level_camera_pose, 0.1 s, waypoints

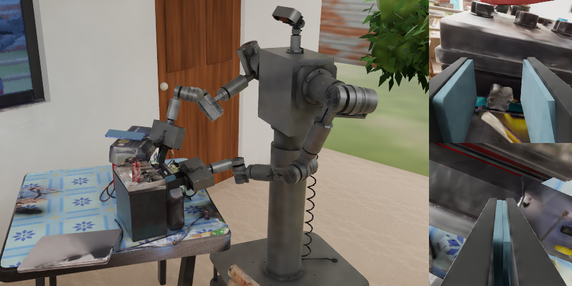R -215 732 1810, -25 94 -25, -70 0 72, 0. L -167 752 1642, -91 14 -39, -40 -14 90, 28. Camera 956, 0 34 94, 100 0 0
R446683702475594475430500572000 L458688660409514461460486590028

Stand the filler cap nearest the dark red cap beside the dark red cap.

R446683703475594476430500572000 L458688660409514462460484590027
